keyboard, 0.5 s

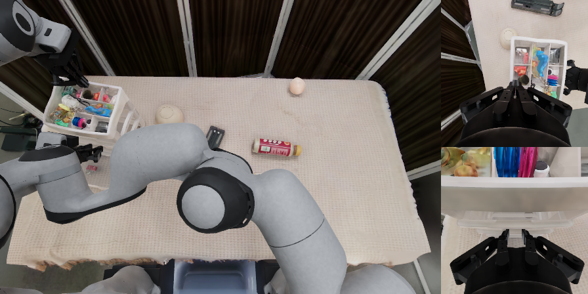R -433 752 289, 12 81 58, 98 -1 -18, 31. L -414 588 440, 14 99 1, -17 3 -98, 1. Camera 843, 0 93 37, 100 0 0

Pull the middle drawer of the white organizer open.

R> f1 z31 L> x1
